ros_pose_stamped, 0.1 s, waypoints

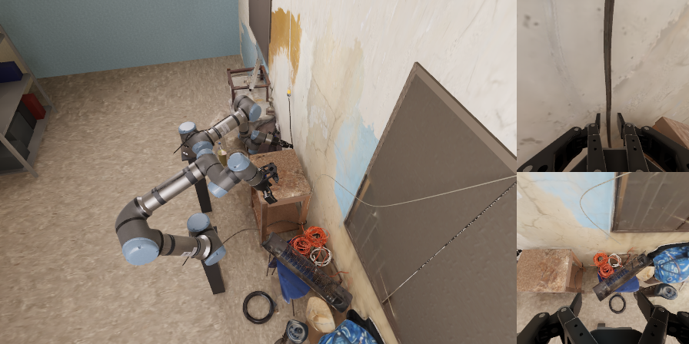R 367 -417 1187, 49 1 -87, 0 -100 -2, 87. L 744 373 619, 90 -32 -30, -14 -86 48, 31. Camera 125 -1174 2312, 14 62 -77, 97 -22 0
right_pose: {position: {x: 0.3673, y: -0.4169, z: 1.1871}, orientation: {x: -0.967, y: 0.001, z: -0.256, w: 0.008}}
right_gripper: {position: 0.0875}
left_pose: {position: {x: 0.7439, y: 0.3732, z: 0.6194}, orientation: {x: 0.802, y: 0.077, z: 0.538, w: 0.249}}
left_gripper: {position: 0.0311}

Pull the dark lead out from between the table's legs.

left_pose: {position: {x: 0.7489, y: 0.3725, z: 0.6172}, orientation: {x: 0.800, y: 0.077, z: 0.540, w: 0.251}}
left_gripper: {position: 0.0306}
